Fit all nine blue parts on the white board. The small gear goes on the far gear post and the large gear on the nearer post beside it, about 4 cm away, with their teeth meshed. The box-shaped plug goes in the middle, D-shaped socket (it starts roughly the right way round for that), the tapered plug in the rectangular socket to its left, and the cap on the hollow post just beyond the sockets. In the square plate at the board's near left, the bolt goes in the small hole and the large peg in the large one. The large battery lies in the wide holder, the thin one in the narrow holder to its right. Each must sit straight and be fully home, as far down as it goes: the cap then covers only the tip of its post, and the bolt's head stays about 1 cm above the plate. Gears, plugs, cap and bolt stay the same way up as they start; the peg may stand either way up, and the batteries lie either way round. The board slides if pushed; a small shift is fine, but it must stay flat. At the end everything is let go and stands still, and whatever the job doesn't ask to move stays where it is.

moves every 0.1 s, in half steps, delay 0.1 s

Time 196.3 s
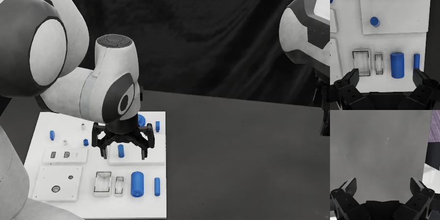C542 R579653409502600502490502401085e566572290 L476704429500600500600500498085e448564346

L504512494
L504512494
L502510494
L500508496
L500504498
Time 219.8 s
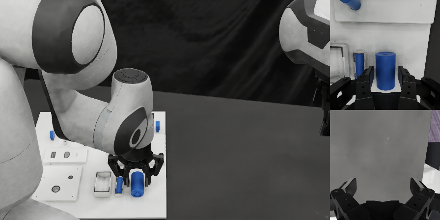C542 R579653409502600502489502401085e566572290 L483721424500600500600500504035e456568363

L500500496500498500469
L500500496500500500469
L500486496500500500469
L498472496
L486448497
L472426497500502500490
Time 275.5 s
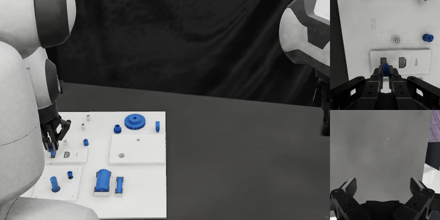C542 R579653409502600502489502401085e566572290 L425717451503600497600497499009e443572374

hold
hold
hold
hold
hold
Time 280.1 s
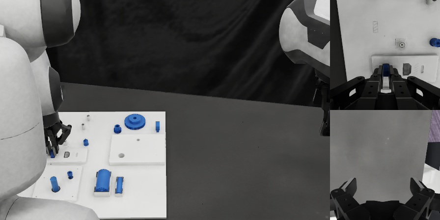C542 R579653409502600502489502401085e566572290 L424722452501600499600499500009e444574378

L500506498
L500506498
L500506498
L500506498
L500506498
L500502498
L500498500
L500498500502498504518
L500498500502498504518
L500498500502498504518
L500498498502498504510
L500484498
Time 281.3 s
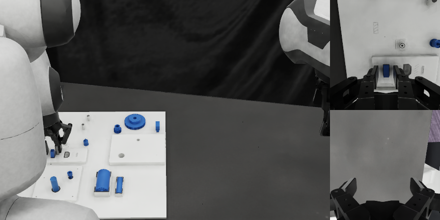C542 R579653409502600502489502401085e566572290 L424722452501600500600499500026e444574378

L500472496
L516454501
L530438509
L557444519
L571458525
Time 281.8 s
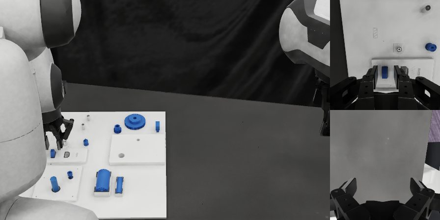C542 R579653409502600502489502401085e566572290 L426718455499600502600501500027e445573376

L573476526
L553488515494498498500
L543496514494498500500
L535500514492498500500
L533502514494496500500
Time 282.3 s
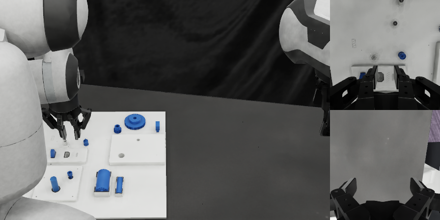C542 R579653409502600502489502401085e566572290 L437714459500600503600500499027e448572375

L533504514494498500500
L529504513494498500500
L520502509494498500500
L516504507494496500500
L514506505494496500500
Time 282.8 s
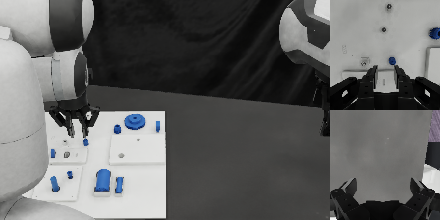C542 R579653409502600502489502401085e566572290 L442715462500600502600500499027e449573377

L516506505494496500500
L518508505494496500500
L518508505494496500500
L514504503494496500500
L510502502494496500500
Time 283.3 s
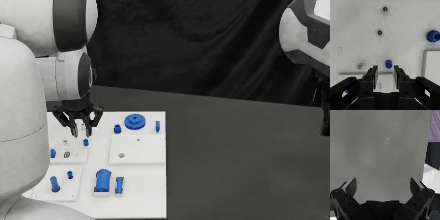C542 R579653409502600502489502401085e566572290 L444716463500600502600500499027e450574378

L508500502494496500500
L506498500
L506498498
L506498498
L504498498
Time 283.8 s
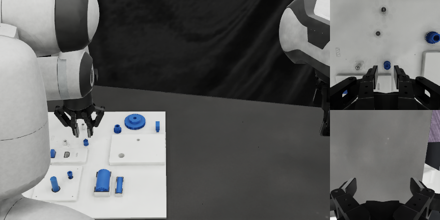C542 R579653409502600502489502401085e566572290 L444717463500600501600500500027e450574379

hold
hold
hold
hold
hold
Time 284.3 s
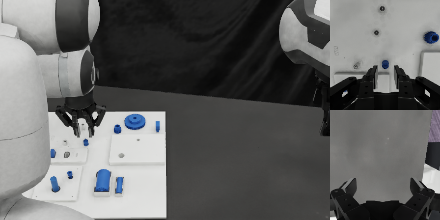C542 R579653409502600502489502401085e566572290 L445716463500600499600500501027e451574379

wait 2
L498504500
L498510500
L498510500
L498516502
L498518504
L500520504
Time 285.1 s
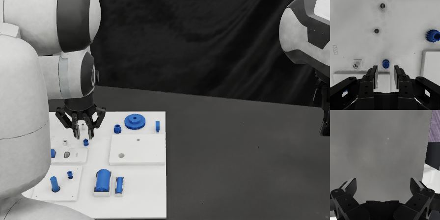C542 R579653409502600502489502401085e566572290 L445718463499600498600501501027e451575380

L500522506
L500524508
L502524510506500498500
L502524510506500498500
L504524510506500498500
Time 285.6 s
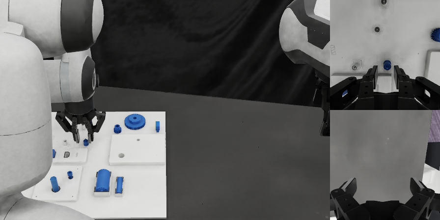C542 R579653409502600502489502401085e566572290 L444721462498600497600502501027e451576382

L504518510506500496500
L504512510506500496500
L504508510506500496500
L502504510506500496500
L502502510506500496500
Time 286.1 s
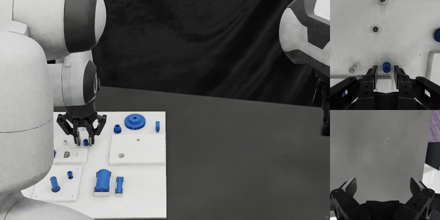C542 R579653409502600502489502401085e566572290 L445724462498600497600502500027e452578384

L502502510506500496500
L500504508506502496500
L500504504
hold
hold
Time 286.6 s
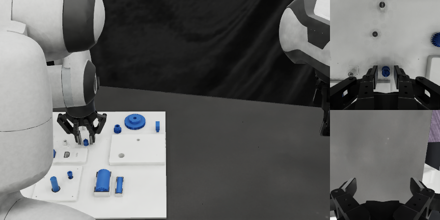C542 R579653409502600502489502401085e566572290 L445724464500600500600500501027e451578384

L502498496
L502498496
L500498496
L500498496
L500498496
L500498496
L500496496
L500496498
L500496498
L500496498
L500496498
L500496498
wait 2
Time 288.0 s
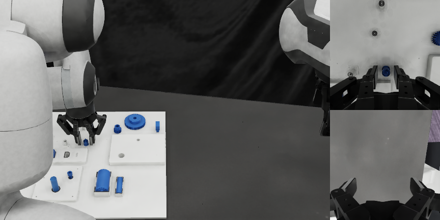C542 R579653409502600502489502401085e566572290 L445724463500600500600500500027e451578384

hold
hold
hold
L500500500498500500473
L500500500500500500473
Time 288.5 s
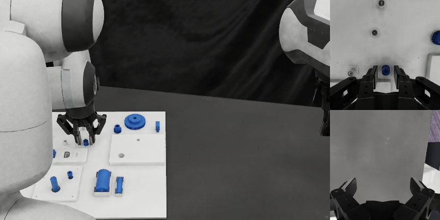C542 R579653409502600502489502401085e566572290 L445724463500600500600500500025e451578384

L500500500500500500475
L500500500500500500484
L500500500498500500488
L500500500498500500488
L500486500498500500488
L500470500
L482446499
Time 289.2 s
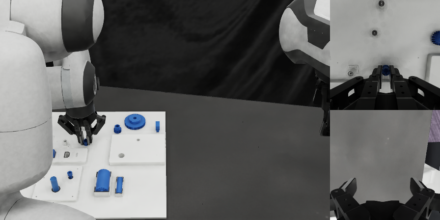C542 R579653409502600502489502401085e566572290 L445723463500600500600500500012e451577383

L466428496
L450440492
L443458491
L447480487
L453496484
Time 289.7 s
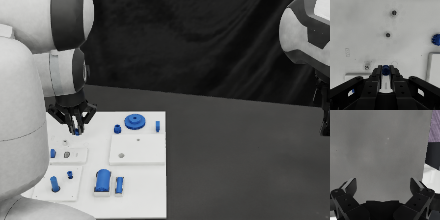C542 R579653409502600502489502401085e566572290 L439714464501600501600499501012e449574378

L463502486
L475502489
L480504493
L482508493
L482512493
